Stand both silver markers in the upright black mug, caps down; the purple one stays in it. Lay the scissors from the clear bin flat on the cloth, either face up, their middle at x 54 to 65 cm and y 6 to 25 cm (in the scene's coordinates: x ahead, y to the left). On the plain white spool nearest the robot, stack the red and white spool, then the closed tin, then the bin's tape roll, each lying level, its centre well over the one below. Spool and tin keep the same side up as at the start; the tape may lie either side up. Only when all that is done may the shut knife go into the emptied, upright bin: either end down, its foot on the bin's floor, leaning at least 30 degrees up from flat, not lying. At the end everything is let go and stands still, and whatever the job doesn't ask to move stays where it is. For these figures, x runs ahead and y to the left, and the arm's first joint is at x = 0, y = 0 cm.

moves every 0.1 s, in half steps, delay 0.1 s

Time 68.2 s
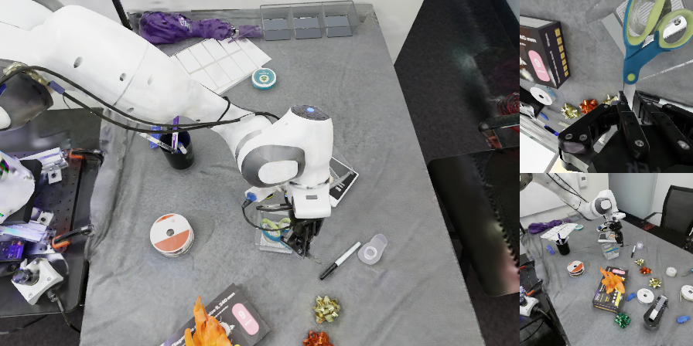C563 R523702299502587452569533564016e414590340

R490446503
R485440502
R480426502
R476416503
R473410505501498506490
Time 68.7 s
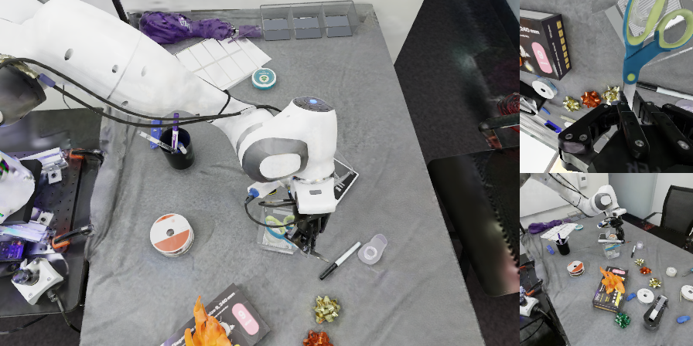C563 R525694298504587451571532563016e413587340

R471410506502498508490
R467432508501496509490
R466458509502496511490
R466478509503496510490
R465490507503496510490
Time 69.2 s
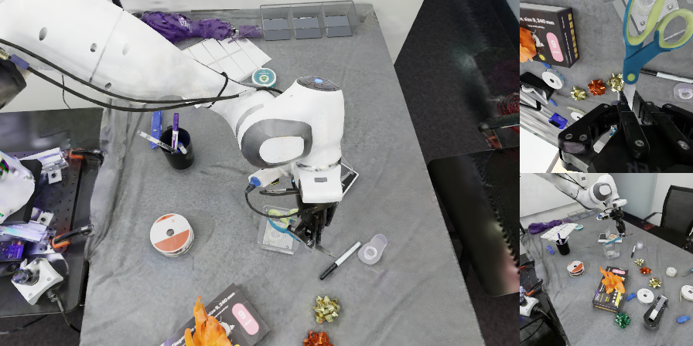C563 R525684298505587451572531562016e411583340

R466492506503496510490
R469490507503496510490
R472488507502496508490
R480488505503498505490
R486492504
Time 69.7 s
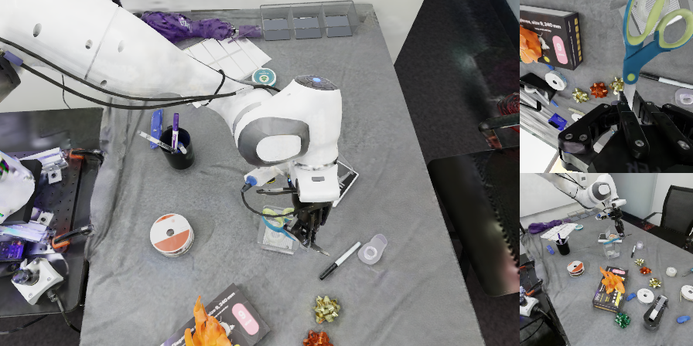C563 R522683299503587451569534564016e410581340

R492498502
hold
R503506501
R506506499
R506504499
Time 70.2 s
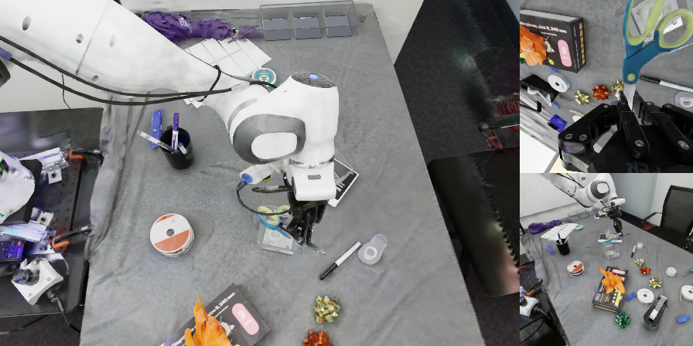C563 R520682299502588452569534564016e408579340

R508504498
R508504498
R508504498
R509502499
R509502499
R502506522503494501490
R494508545507486503490
R485510572510480506490
R475512587514474508490
R465508593516474507490
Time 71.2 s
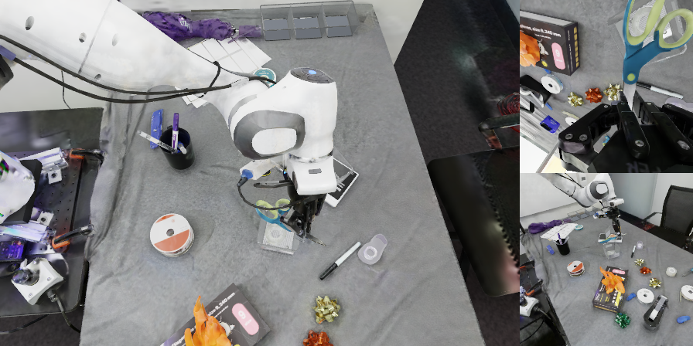C563 R521685307503590456563533570016e408578341

R457502595517472509490
R451498594517472509490
R448496593517470509490
R455494566513478506490
R455496566513478506490
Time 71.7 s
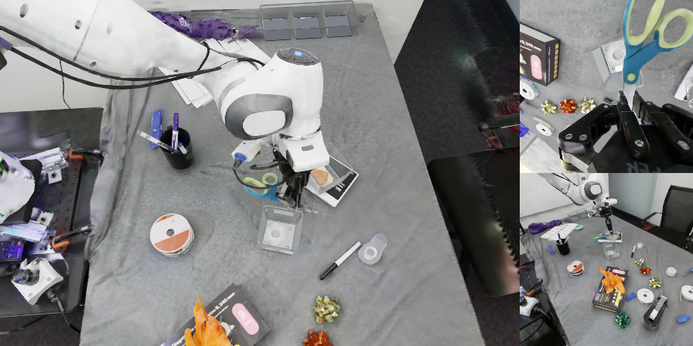C563 R516687325504594466548528583016e405574342

R455498569513476506490
R453500581516474507490
R460498561513480506490
R459498564513480506490
R458498567513478506490
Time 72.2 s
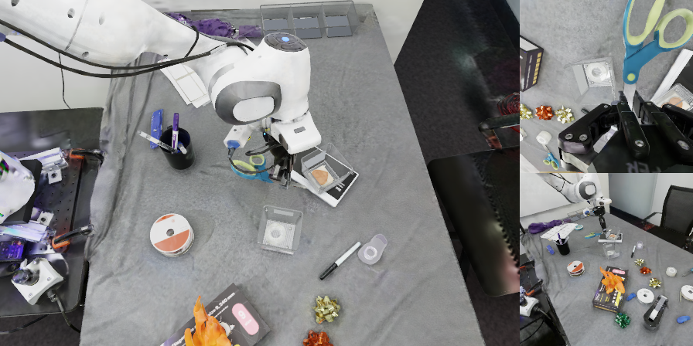C563 R512689339504597475536522591016e403571343

R455502578516474507490
R462498557512480505490
R460502558512480505490
R460506561513478506490
R455512573516474507490
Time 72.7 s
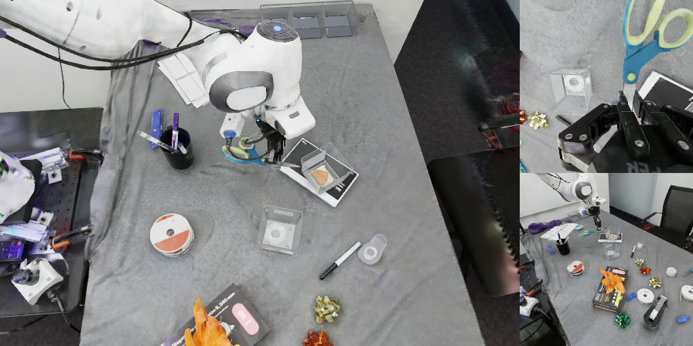C563 R507691353503599484522516596016e402570344

R463508555512480505490
R464514556512480505490
R465522558512480505490
R465524555510482506490
R470528551509484504490
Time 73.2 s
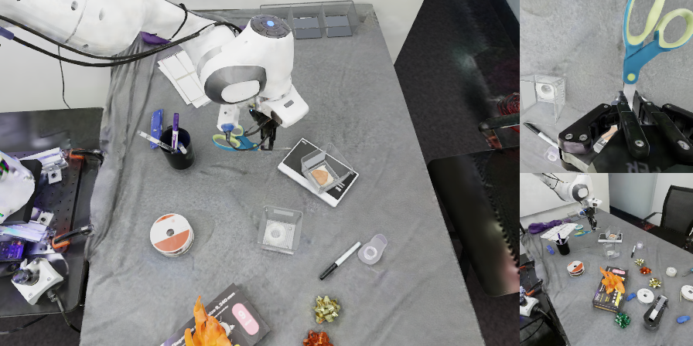C563 R502694366500600492508508599016e402570344

R474532543509486504490
R480536533508488502490
R482538529507490503490
R484540524505492501490
R485540523505492501490
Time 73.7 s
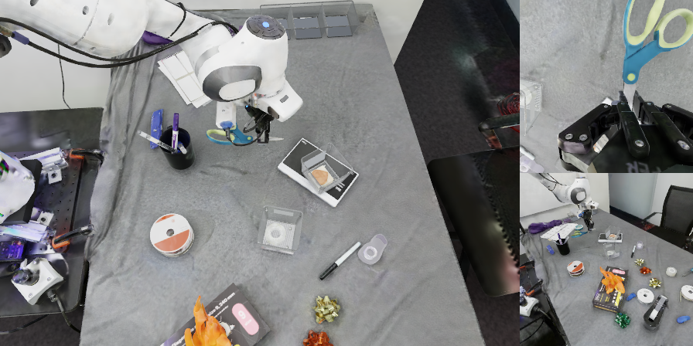C563 R499699374498600496500504600016e403572345

R487542522505492501490
R488542519505494501490
R490544515504494502490
R492546514
R494546510
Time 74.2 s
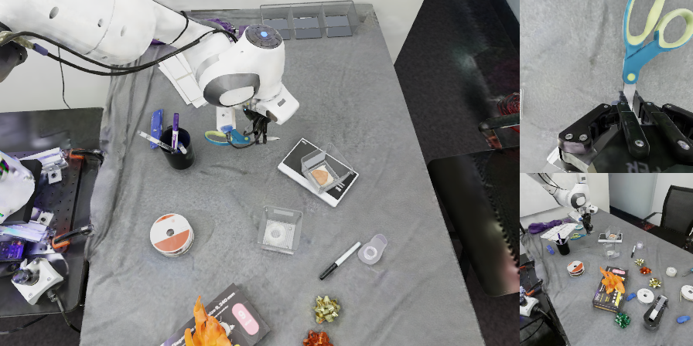C563 R497706378496600499496501600016e406575345

R499548510502496499490
R501548506
R503550505
R505536501
R506534499
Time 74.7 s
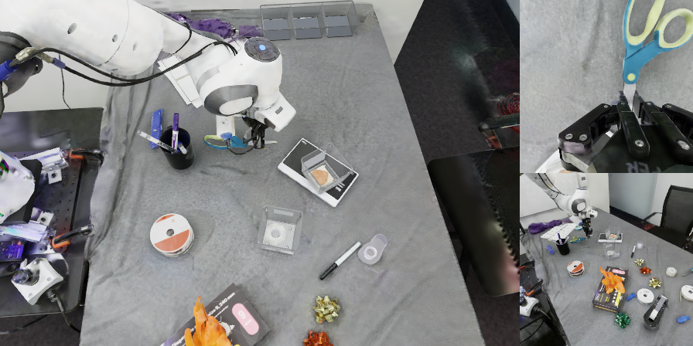C563 R496714379496600501495499600016e408579345

R507532496
R507530496
R506526494
R508524493
R507524491495498499490
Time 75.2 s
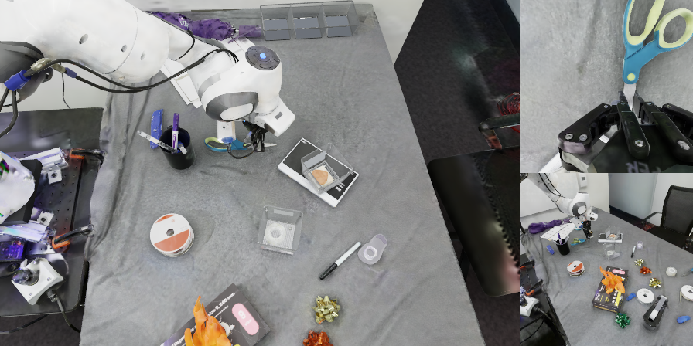C563 R496718380495600502495497600016e410582345

R507524491493498497490
R507526491493498497490
R507526491493498497490
R507520489493498497490
R507514489493498497490
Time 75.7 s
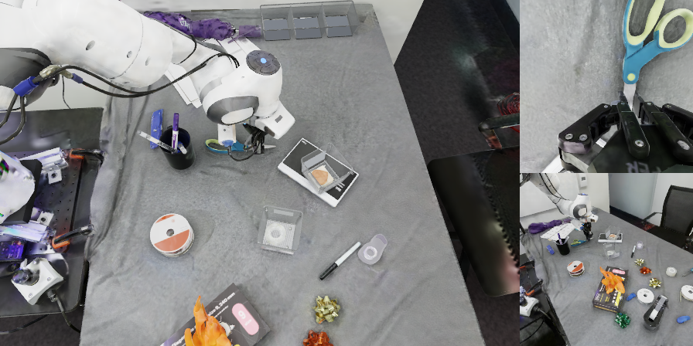C563 R496721380495600503495497600016e411583345

R507510489493498497490
R507508489493498497490
R506508487493498497490
R504508491493498497490
R501506495
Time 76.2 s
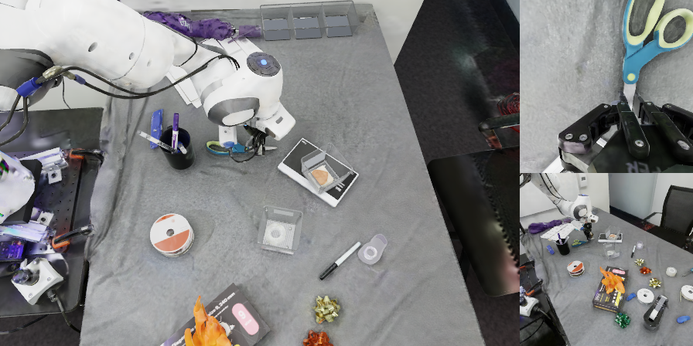C563 R497722379496600501494498600016e411584346

hold
hold
hold
hold
hold
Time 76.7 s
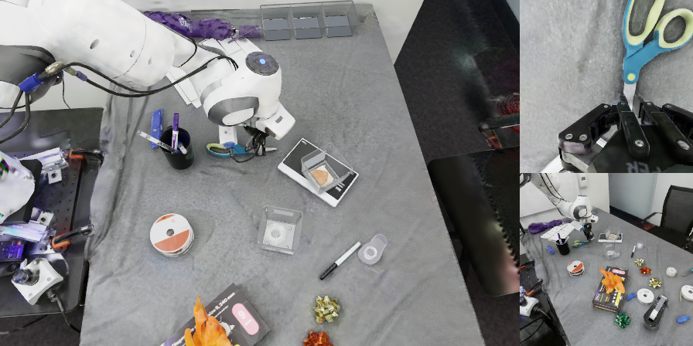C563 R497723379496600500493500600016e411584347

hold
hold
R500498500500500500520
R500498500500500500520
R500498500500500500520
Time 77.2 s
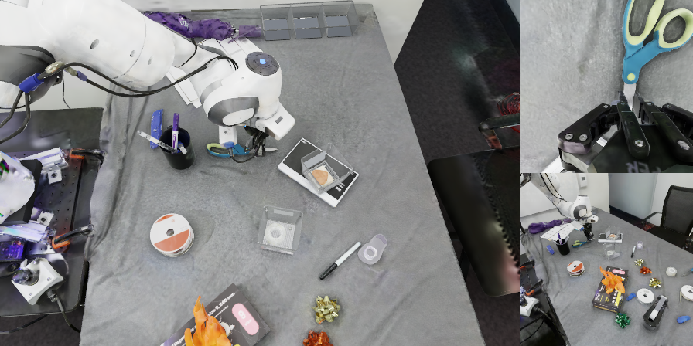C563 R497723379497600500494500600025e411584347

R498498501500500500511
hold
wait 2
R498474504
R498448508500498500500
R500434535502488499500
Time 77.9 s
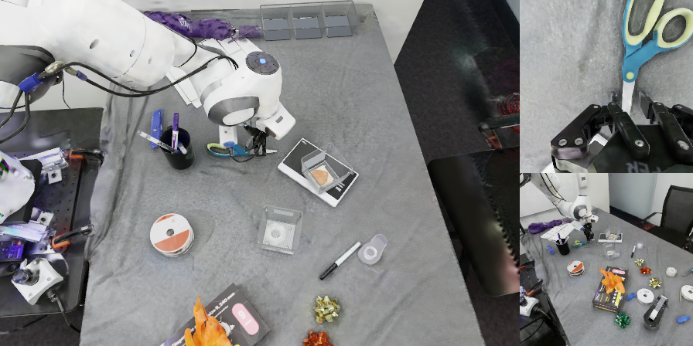C563 R498721379497600500494500600036e411583347

R497424562503480498500
R493436583502470499540
R491452591502464499540
R492466593501462497540
R493482562500470500539
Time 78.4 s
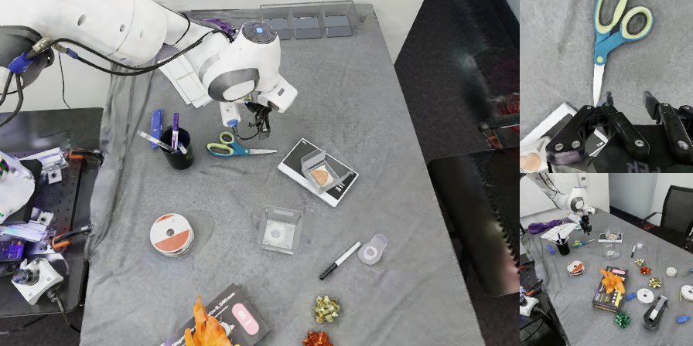C563 R499711394502600502481499598058e409580350

R496486560500470500530
R501486564502468499521
R505486579503464498512
R505490564502470499500
R506494569502470499500
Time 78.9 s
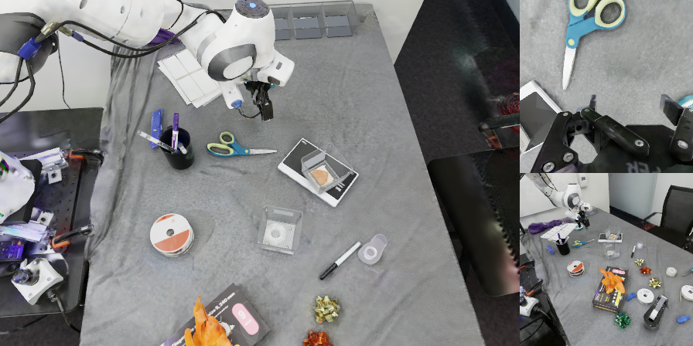C563 R499707407505600503465499594088e408580354

R509496574502468499500
R512496586502464499500
R509500567502470499500
R510500571502470499500
R510500576502466499500
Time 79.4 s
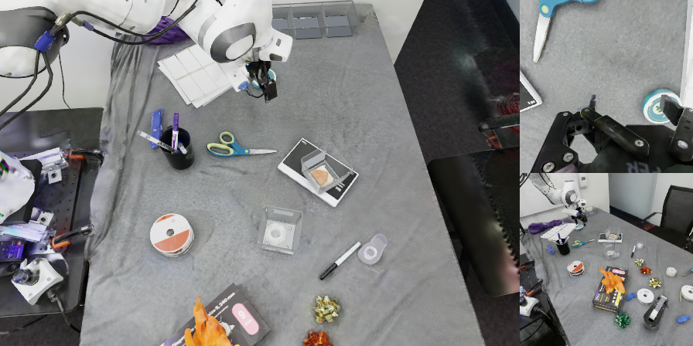C563 R500705421508600505450499587088e408583359

R512496586502464499500
R510498568502470499500
R510504568502472499500
R512510563502472499500
R512512563502472499500
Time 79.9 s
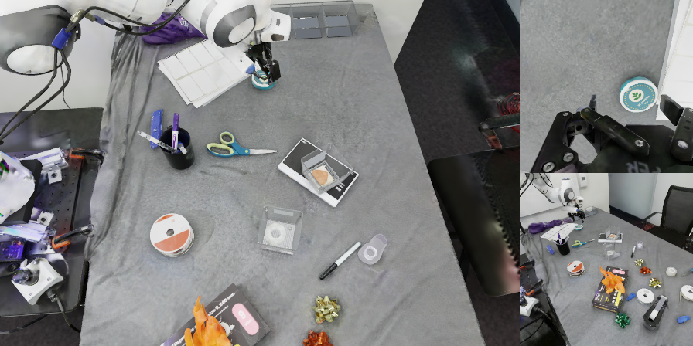C563 R501703434510599508437500578088e409587364

R511514558501474502500
R511512549501476502500
R510518536501482502500
R508524525501486502500
R507528517499488503500
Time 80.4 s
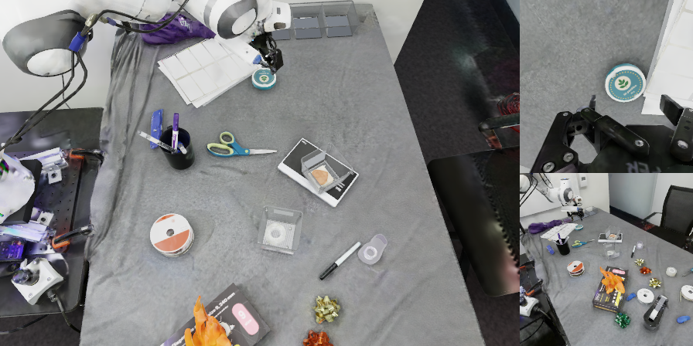C563 R502705443510599510429500571088e410592367

R505528513499488503500
R505526513499490503500
R503524512499490503500
R503522512501490502500
R502518508499490503500
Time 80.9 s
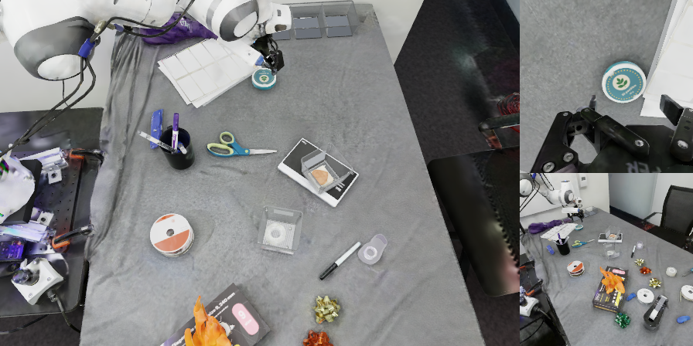C563 R502708445510599510428501569088e411596369

R503512505499492503500
R504508502501492502500
R503506501499494503500
R501506502499494503500
R501506502499494503500
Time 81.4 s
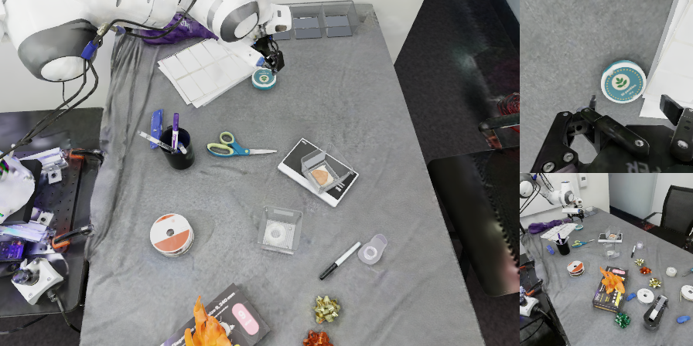C563 R502709446510599510427501568088e411597369

R501508502
R499506503
R499504503
hold
hold
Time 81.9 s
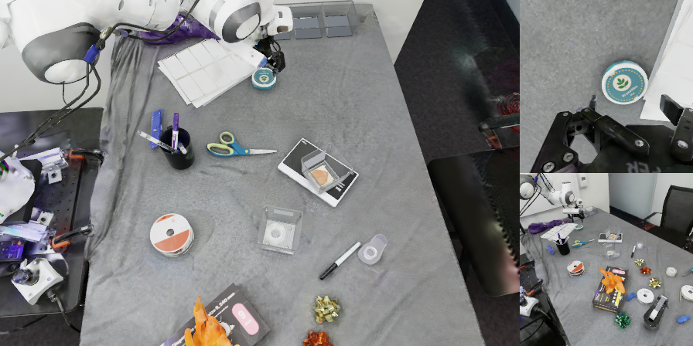C563 R503710446509599510425500566088e412598370

hold
hold
hold
hold
hold
hold
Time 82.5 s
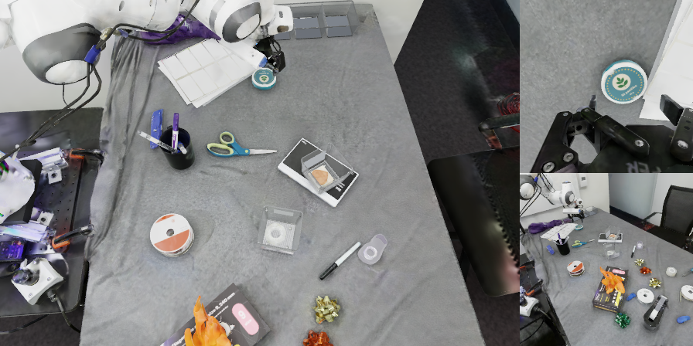C563 R503710446509599510425500566088e412599370

hold
R496518498
R496538498
R496548498
R499550498
R507544500
R513536502501500495500
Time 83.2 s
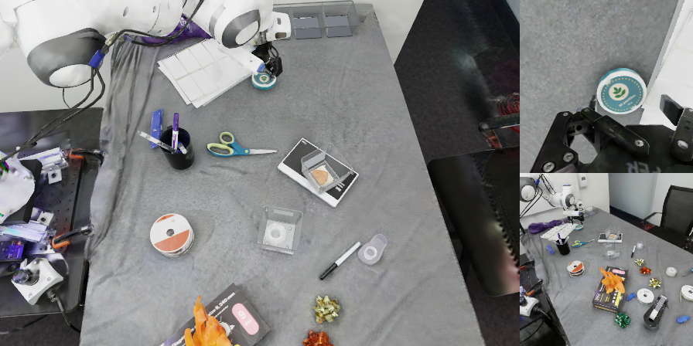C563 R500716446506599510425498567088e412602370

R517532501500500493500
R517532501500500493500
R517532501500500493500
R517532501500500493500
R517524501500500493500
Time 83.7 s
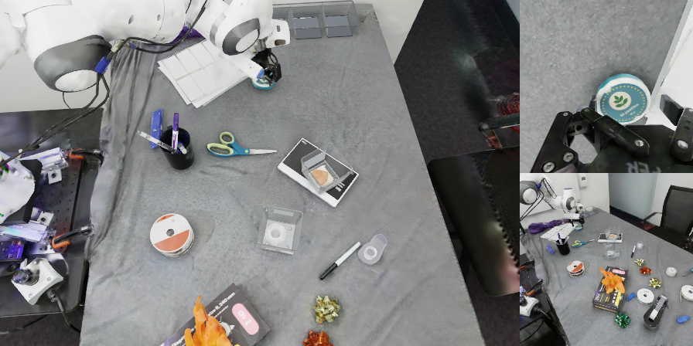C563 R500721446506599510426498567089e413605371

R517518501500498493500
R515512502500498493500
R514508501500500493500
R514506501500500493500
R513506499500500493500
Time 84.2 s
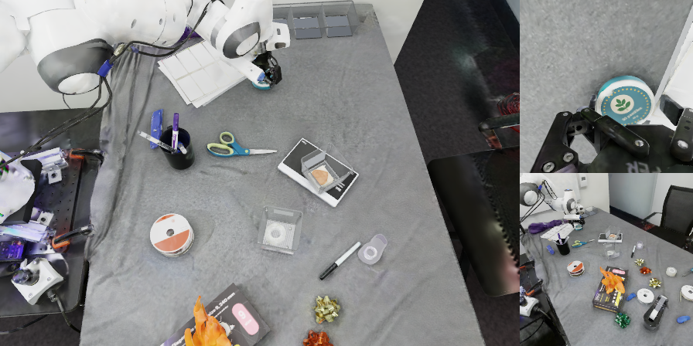C563 R501723446507599511425498566088e413607371

R511506498499500494460
R508504498498500497460
R504502500499500498460
R502502499499500498460
R502478499500502500460
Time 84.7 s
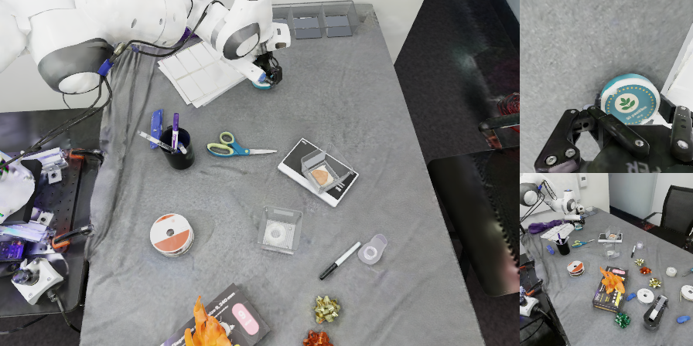C563 R502723446509599511425500566077e413606371

R500454500500502500460
R499418498
R496386498
R488380495
R477388493497502507490
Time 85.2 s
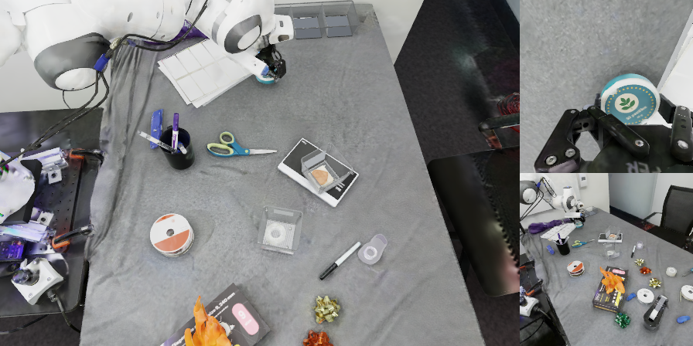C563 R506713447513599511425502566077e412603371

R468422489498502508490
R464454486499502510490
R463478485500504512490
R464490486502504511490
R467490487502504511490
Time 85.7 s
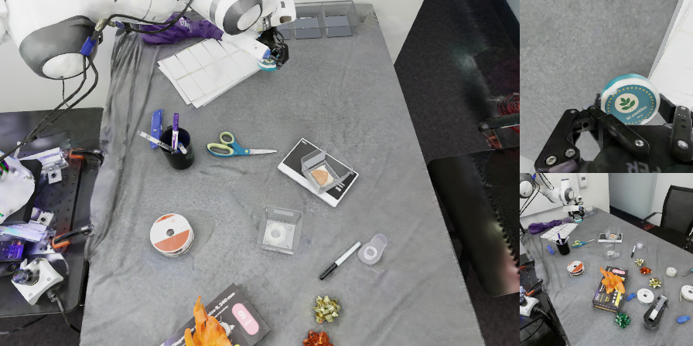C563 R506705447513599510424504565077e411597371

R471486490502504511490
R473484490501502509490
R479488492501502506490
R485494495
R490500499
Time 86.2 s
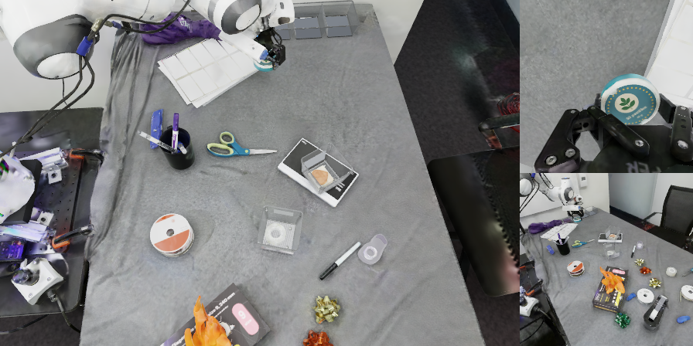C563 R503703446509599511425500566077e411595369

R496504500
R501506502
R505504504
R507502503
R509500504
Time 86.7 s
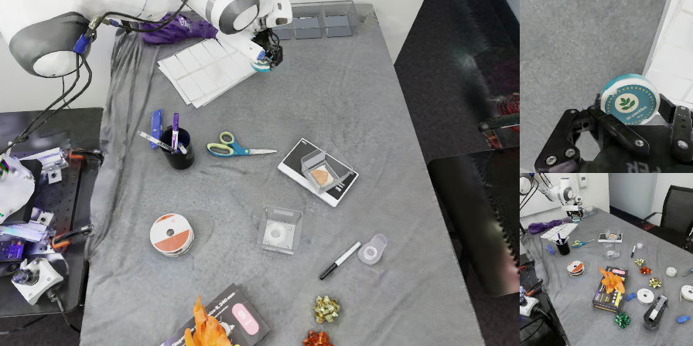C563 R501703446508599510425499566077e410593368

R509500504
R509502504
R509500504
R509502504
R507502503
R507504503
R504504502
R504506502
R503506501
R501504502
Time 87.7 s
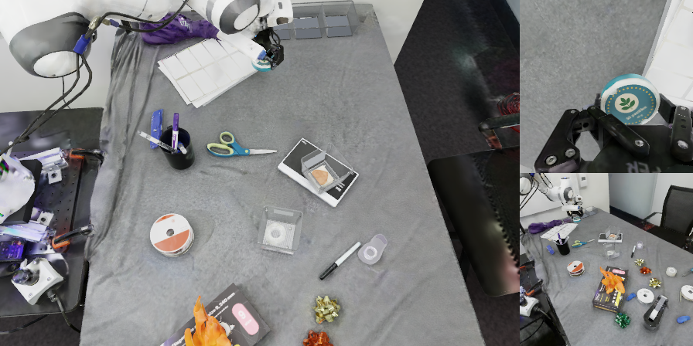C563 R502703446509599511425499567077e410593368

hold
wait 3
R495476487497494499490
R486454473497488499490
R474442448497484499490
R460438421498482501490
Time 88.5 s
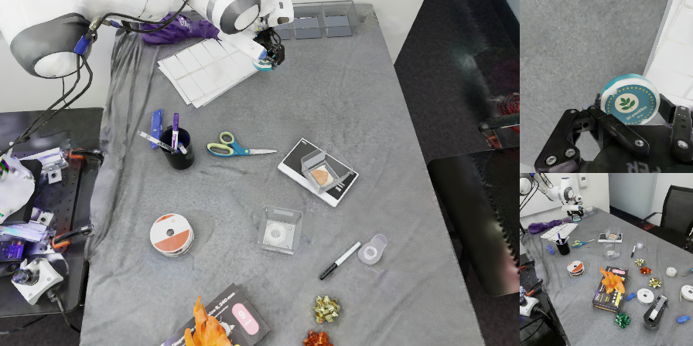C563 R503701445510599511424500565077e410591367

R445440403499480503490
R445454414499484503490
R437458414499482503490
R431460415499482503490
R425458409499480503490
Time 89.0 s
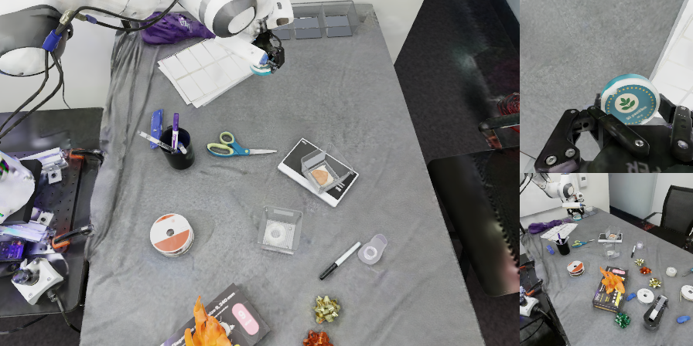C563 R500694432509599512420500559077e407581358

R435464425498484501490
R433460419498482501490
R432458417498482501490
R430456409498480501490
R439462425498484501490
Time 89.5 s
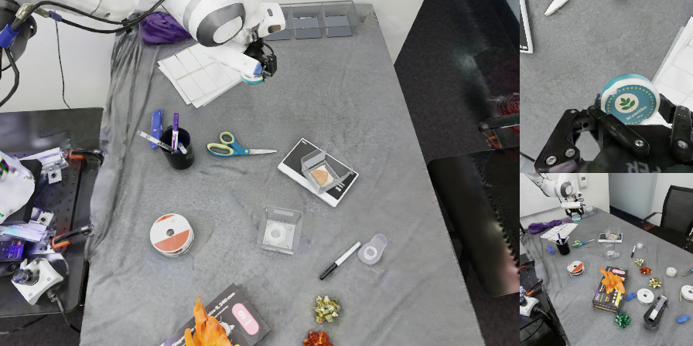C563 R493689419507599513415499553077e402571350

R439462420498484501490
R435460418500482500490
R431458411500480500490
R441464424499484498490
R440466419497484499490
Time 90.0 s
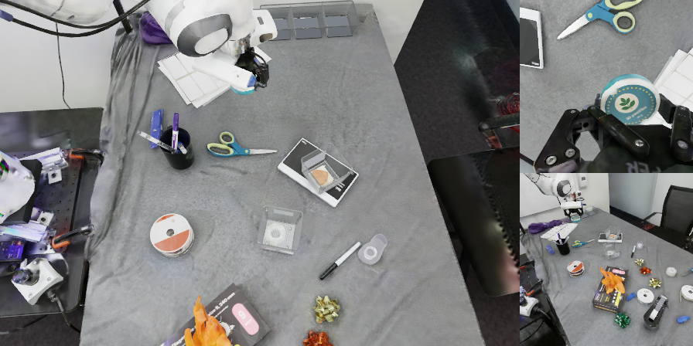C563 R487684406505599514411498546077e395562342

R438466418497482499490
R434464412499480498490
R444470426499484498490
R443470420496484498490
R439472417496482498490
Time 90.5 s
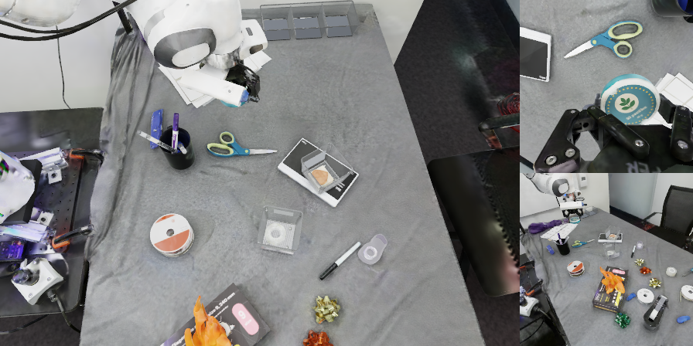C563 R481680393504599514408498540077e387556337

R435472410496480498490
R443474424496484498490
R443476420496484498490
R442478418496484498490
R437478409496482498490
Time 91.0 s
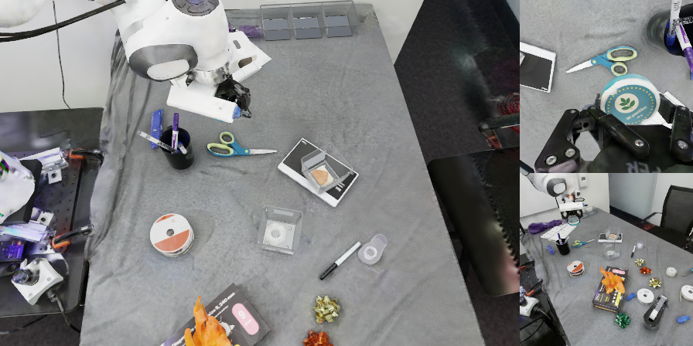C563 R474677381502599516405497532077e379550335

R445482423495484496490
R445484419495484496490
R441486416493482497490
R439486408493482497490
R447486422493484497490
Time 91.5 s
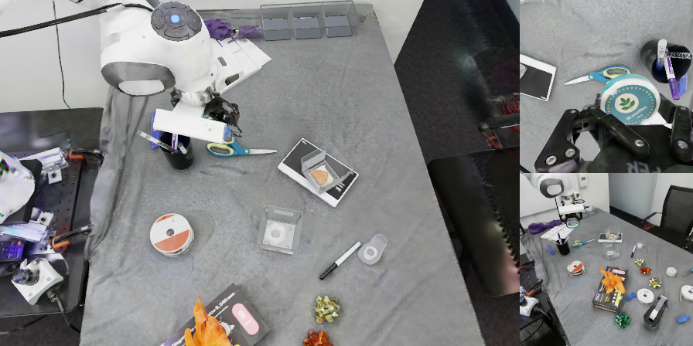C563 R468676367502599517403498524077e370546336

R445488419493484497490
R442490418495482499490
R436492408495482499490
R445492423493484500490
R442496418494484501490
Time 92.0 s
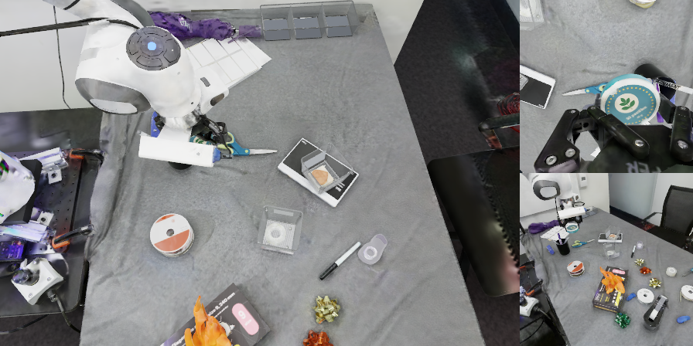C563 R462675354502599517401499517077e364543338

R441498416494484501490
R436500408496482500490
R445500423496486500490
R445506423497484502490
R443512424497484502490
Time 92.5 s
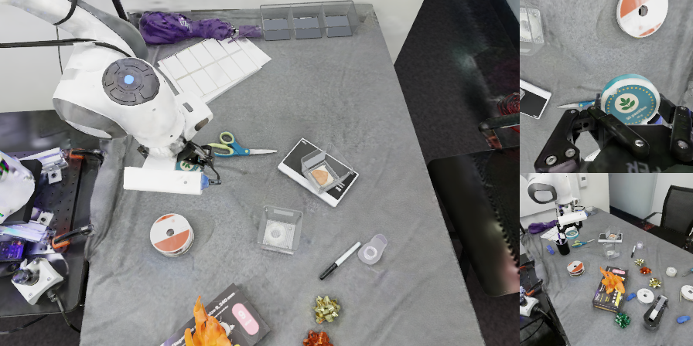C563 R456677340502599516401500510077e360542339

R441520416497482502490
R449514433497486502490
R452522435497486502490
R456530438497486499490
R460534445497486499490
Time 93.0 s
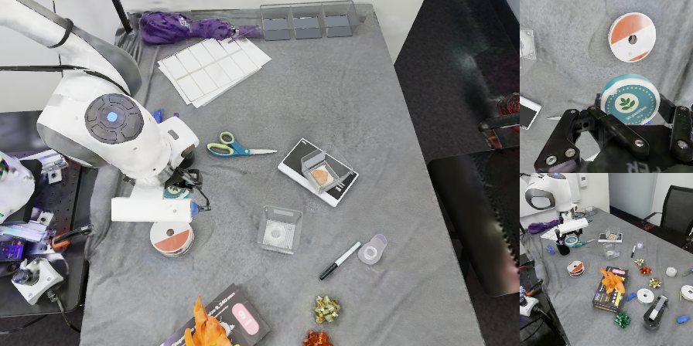C563 R450681329499599516400499504077e360542337

R465538449497488499490
R470540457497488499490
R476540463497488499490
R478542467497488499490
R479542468498490501490
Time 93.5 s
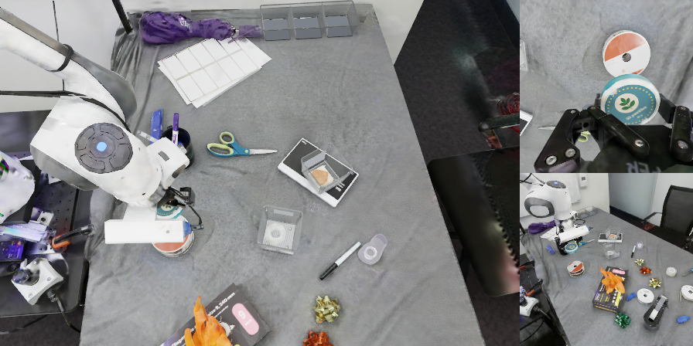C563 R446688322499599516400499500077e362543332

R479544473498490501490
R480546475498490501490
R481546476497492499490
R483548480497492499490
R484548481497492499490
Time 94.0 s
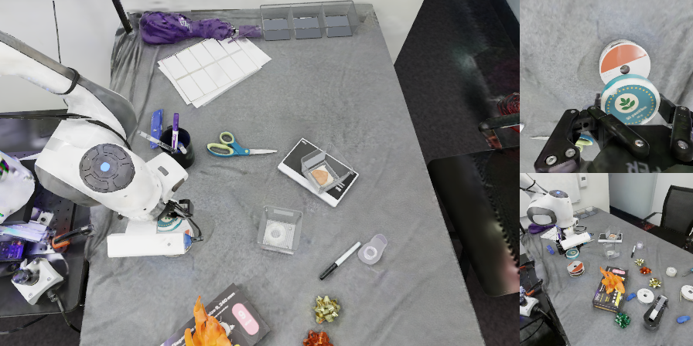C563 R444695318499599515400499498077e367546326

R486548485498494501490
R487548489
R489548493
R492534495
R496532498
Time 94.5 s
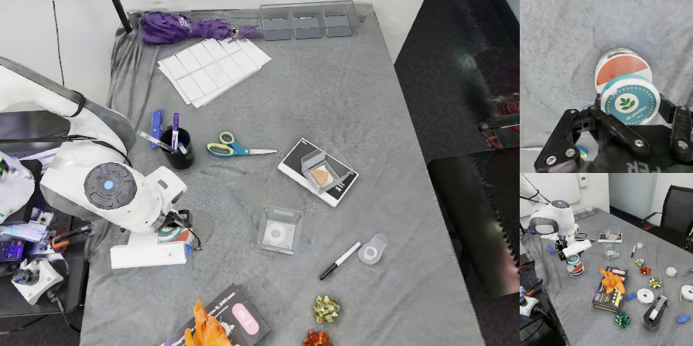C563 R442704316498599515400499496077e371549320

R498528501
R500526500
R500518500
R502516499
R502516499
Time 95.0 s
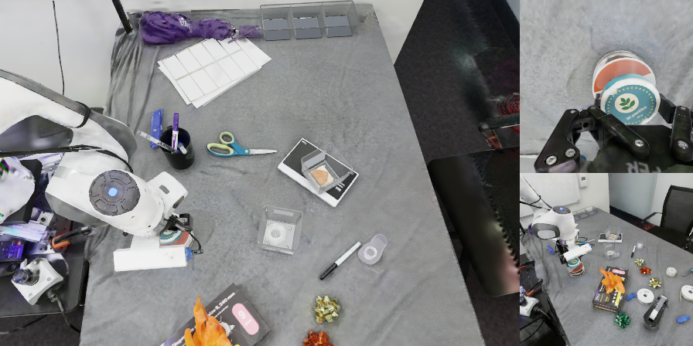C563 R442708316498599516400499495077e374552317

R502518499
R500520500
R500518500
R500512500
R500506500
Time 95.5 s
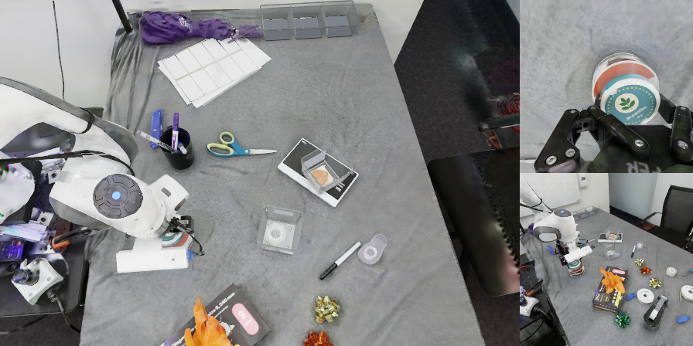C563 R442711316498599515400499496077e376553315

hold
hold
hold
hold
hold
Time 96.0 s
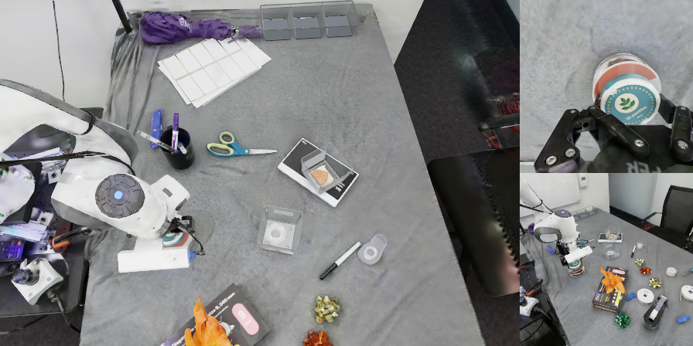C563 R442712316498599515400499495077e377554315

hold
hold
R499498498500498500514
R499498498500498500511
R499498498500498500511
